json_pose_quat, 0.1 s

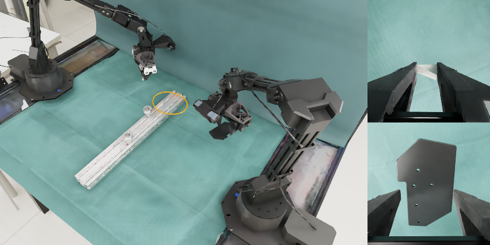R 169 -255 88, 0 0 -100, 26 97 0, 53. L 231 149 73, -4 1 -100, -50 -87 1, 18. Camera -460 -528 815, 56 39 -73, 58 -81 1
{"right": {"position": [0.169, -0.255, 0.088], "rotation": [0.002, -0.130, -0.991, -0.002], "gripper": 0.053}, "left": {"position": [0.231, 0.149, 0.073], "rotation": [0.000, -0.966, 0.259, 0.022], "gripper": 0.018}}

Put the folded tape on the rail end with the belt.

{"right": {"position": [0.144, -0.229, 0.090], "rotation": [0.003, -0.113, -0.994, -0.008], "gripper": 0.049}, "left": {"position": [0.233, 0.134, 0.082], "rotation": [-0.005, -0.971, 0.241, 0.009], "gripper": 0.015}}
